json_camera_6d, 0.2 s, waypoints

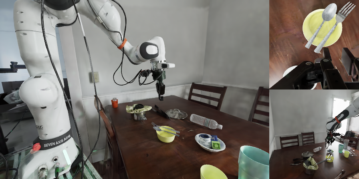R 159 53 638, 11 99 12, 1 -13 99, 24. Camera 458, -4 -98 -22
{"arm": {"position": [0.159, 0.053, 0.638], "rotation": [-0.994, 0.105, 0.026, 0.013, -0.126, 0.992], "gripper": 0.024}}

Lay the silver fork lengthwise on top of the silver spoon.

{"arm": {"position": [0.178, 0.087, 0.650], "rotation": [-0.980, 0.060, 0.190, 0.177, -0.173, 0.969], "gripper": 0.024}}
